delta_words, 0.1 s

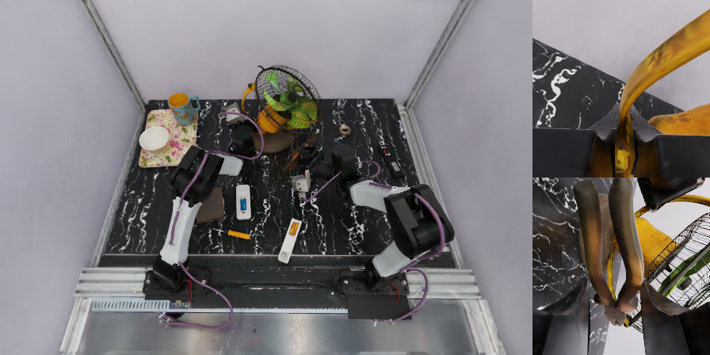R 100 817 562, -79 33 52, -19 -94 29, 49. L -87 825 764, -13 -8 99, 88 -46 8, 9. Camera 951, -2 86 51, 100 2 0

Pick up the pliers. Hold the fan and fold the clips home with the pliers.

R left 3 up 6 away 7 tipaway 1 tipleft 1 close 43 L left 1 down 4 tipnear 1 tipleft 1 close 9
